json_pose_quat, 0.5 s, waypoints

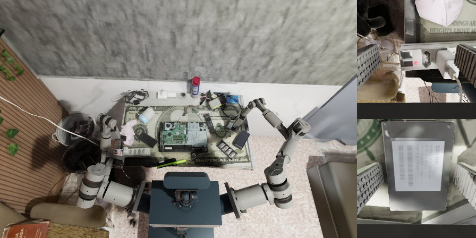R 565 -379 10, 7 12 -99, 89 -45 1, 78. L 369 442 111, -1 0 -100, 4 -100 0, 81. Camera -162 29 1341, 51 0 -86, 2 -100 1
{"right": {"position": [0.565, -0.379, 0.010], "rotation": [0.033, -0.851, -0.521, -0.062], "gripper": 0.078}, "left": {"position": [0.369, 0.442, 0.111], "rotation": [0.001, -1.000, -0.018, 0.005], "gripper": 0.081}}

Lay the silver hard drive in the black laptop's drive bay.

{"right": {"rotation": [0.032, -0.851, -0.521, -0.062], "gripper": 0.059}}
